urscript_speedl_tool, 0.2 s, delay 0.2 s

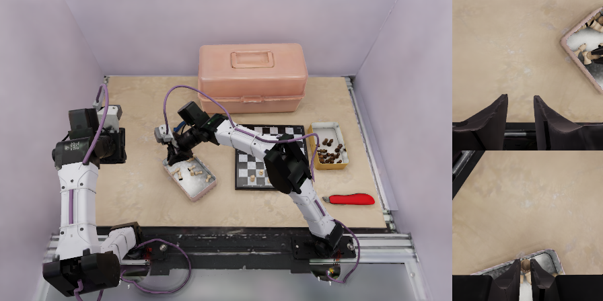R -194 840 431, -81 50 -32, -38 -2 92, 10. L -324 732 393, -1 82 58, 100 2 0, 29. Camera 956, 0 87 49, 100 0 0

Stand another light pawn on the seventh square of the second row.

speedl(in_tool([-0.081, -0.084, -0.226, -0.46, 0.01, 0.28]), a=5) # right
rq_move(255) # right
speedl(in_tool([0.000, 0.000, 0.000, 0.00, 0.00, 0.00]), a=5) # left
rq_move(172) # left
